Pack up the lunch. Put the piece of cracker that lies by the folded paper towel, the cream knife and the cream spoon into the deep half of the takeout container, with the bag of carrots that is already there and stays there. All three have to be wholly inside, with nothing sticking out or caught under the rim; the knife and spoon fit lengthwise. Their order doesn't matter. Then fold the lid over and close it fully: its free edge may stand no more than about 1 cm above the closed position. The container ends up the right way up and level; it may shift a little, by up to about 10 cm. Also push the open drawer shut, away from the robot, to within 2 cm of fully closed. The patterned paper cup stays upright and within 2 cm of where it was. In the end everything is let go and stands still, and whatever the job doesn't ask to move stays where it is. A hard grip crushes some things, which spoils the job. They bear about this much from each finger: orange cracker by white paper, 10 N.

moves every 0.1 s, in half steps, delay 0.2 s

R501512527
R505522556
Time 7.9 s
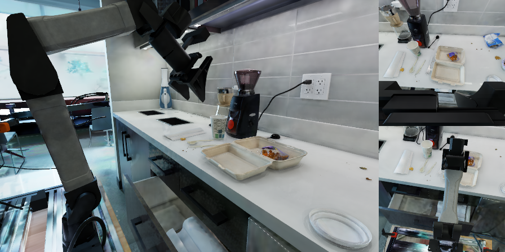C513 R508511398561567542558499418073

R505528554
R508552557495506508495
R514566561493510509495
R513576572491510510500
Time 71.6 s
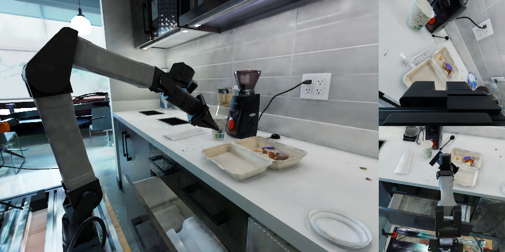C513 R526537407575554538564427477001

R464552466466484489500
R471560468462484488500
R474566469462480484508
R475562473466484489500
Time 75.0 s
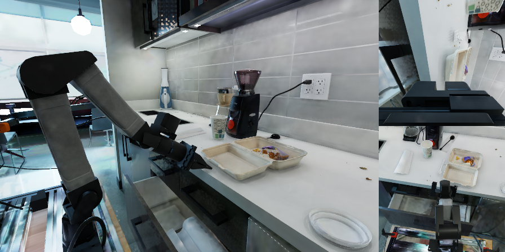C513 R520567398577551539545414525000

R548464525510496481514
R537434527517496466510
R540412528523498458539
R537418519519498459526
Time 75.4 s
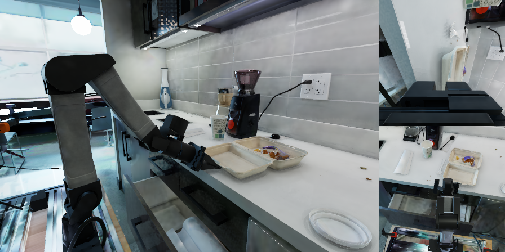C513 R528568399579548539542412523001

R544432520515500460540
R554436525515500460532
R563422532515500460522
R568398535517500460500
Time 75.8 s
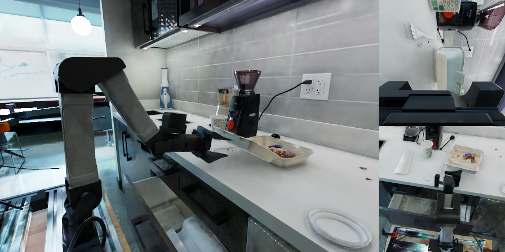C513 R535552404587517545515401508052

R569380537512500470500
R567378537506498483500
R575390541498498501500
R582396543493498511500
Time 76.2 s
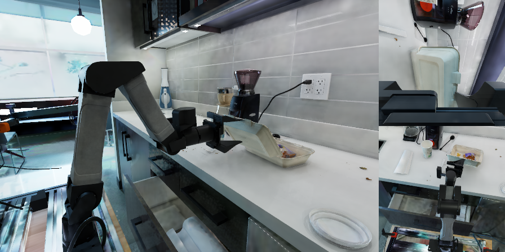C513 R548537410589495545494400499074

R581416541496498512500
R579440541498498511500
R577480542495498517500
R552506532497498514500
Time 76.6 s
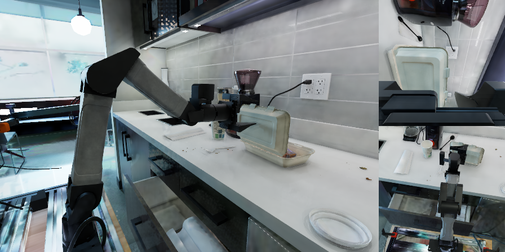C513 R562523417589504545502400505074

R551512530498500513500
R558516532497500516500
R569514537498500518500
R562534530497500520500
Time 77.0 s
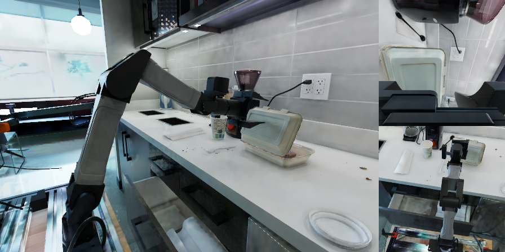C513 R572525422588515545511401511074

R553548528497500520500
R535542521499500515500
R523548515498502513500
R512554510499502515500
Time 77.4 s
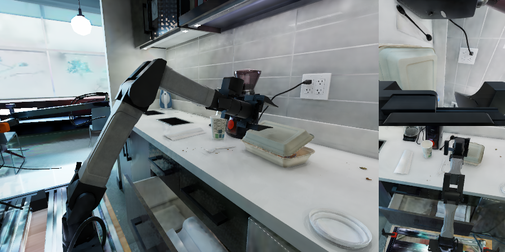C513 R582532426585528544523404517074

R499514503502502510500
R485474495504502505500
R475430490506502500500
R464400483506502500500
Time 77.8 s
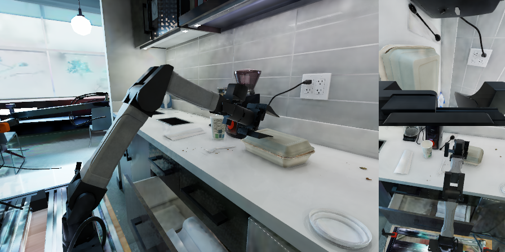C513 R583540427583536543529407521074

R470400488509502497500
R483400495513502489500
R489414500513502489500
R489434500512502491500
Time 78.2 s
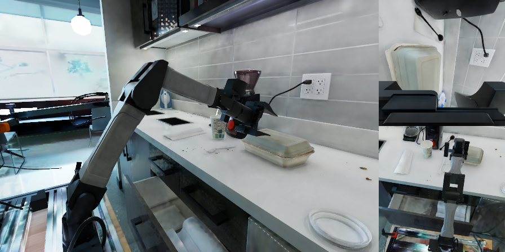C513 R580538425581541541534409523074

R489440500510502492500
R489440500510500492500
R489444500508500493500
R492456501507500495500
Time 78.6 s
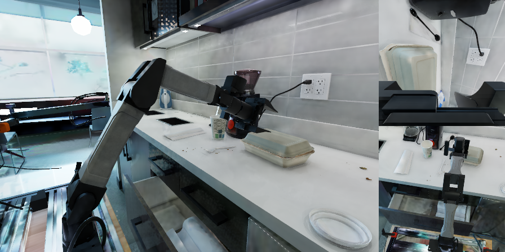C513 R580535425582539542533408522074

R496476501
hold
R501514502
R501516502
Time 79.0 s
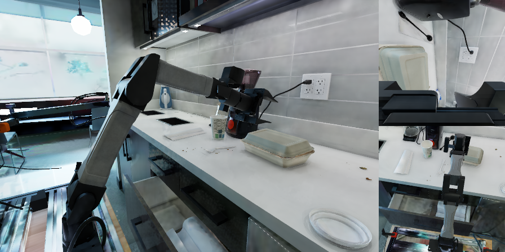C513 R579526424584533543529406517074

R503514501
R503514501
R503514501
R501512502
R501512502
R503512501
R503512501
R503512501
R503510501
R503510501
R501510502
R501510502
R503510501
R473500497498500505500
R447488494495500508500
R436478494496500508500
R417460494498500505500
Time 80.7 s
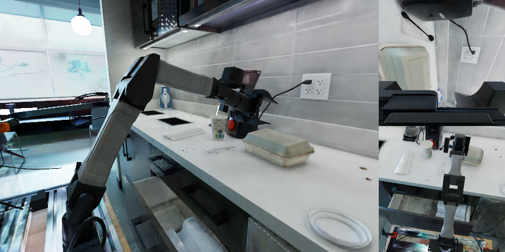C513 R579527424583535543531406518074

R407446491501500502500
R397448486499502503500
R421458486
R422474486499506503483
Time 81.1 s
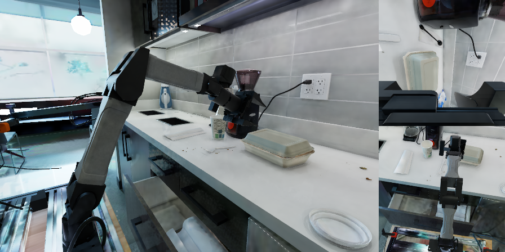C513 R566529425578545543538411524074

R418488485496506508483
R403496484495506510495
R423482488499504504506
R423478488499504504486
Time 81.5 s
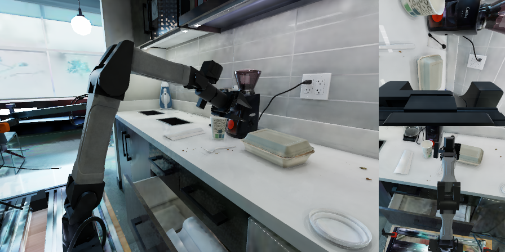C513 R554528426575551542543414527055

R419484483498506505488
R405492486496506508500
R425490487498506505500
R427490486499506504486
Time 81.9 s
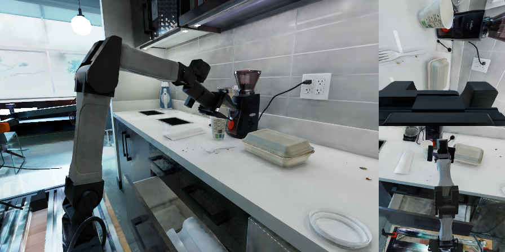C513 R542529427572557540548418531044

R424496483498506507488
R409502484495506510500
R428494488499506504500
R430496489499506504485
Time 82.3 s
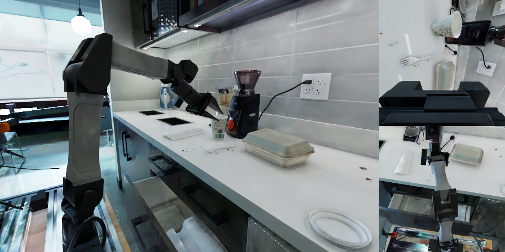C513 R531531428568562538552422534029

R426502484498508507487
R412506485495506510500
R431500487500506506500
R434500488500506506481
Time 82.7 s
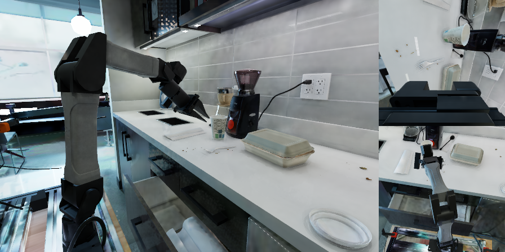C513 R517534429563569535558428538017

R429506486498508507482
R417512488497506510500
R435504492502506506500
R438508488500506506500
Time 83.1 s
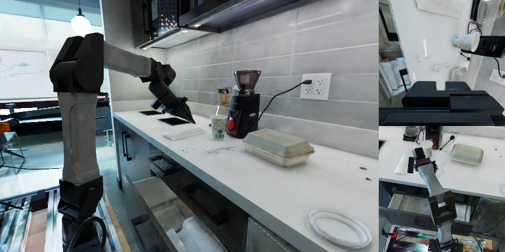C513 R507537430558575532562433541000

R433512486499508509500
R420520491495506510500
R438514493498506507500
R441520496499506509500
